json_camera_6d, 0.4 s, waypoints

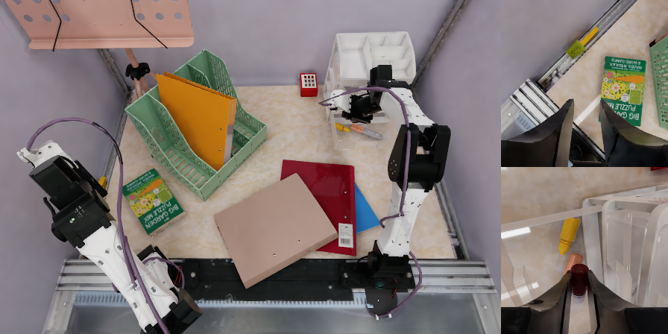R 350 -169 1052, -33 9 94, 15 -98 14, 20. L -397 59 734, -54 -21 81, 72 -62 32, 30. Camera 937, -4 -50 -87
{"right": {"position": [0.350, -0.169, 1.052], "rotation": [-0.931, -0.185, -0.313, 0.147, -0.979, 0.143], "gripper": 0.020}, "left": {"position": [-0.397, 0.059, 0.734], "rotation": [-0.437, -0.756, -0.487, 0.717, -0.620, 0.319], "gripper": 0.030}}

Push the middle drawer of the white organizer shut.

{"right": {"position": [0.360, -0.122, 1.076], "rotation": [-0.927, -0.256, -0.274, 0.165, -0.934, 0.316], "gripper": 0.004}, "left": {"position": [-0.397, 0.059, 0.734], "rotation": [-0.437, -0.756, -0.487, 0.718, -0.620, 0.318], "gripper": 0.030}}
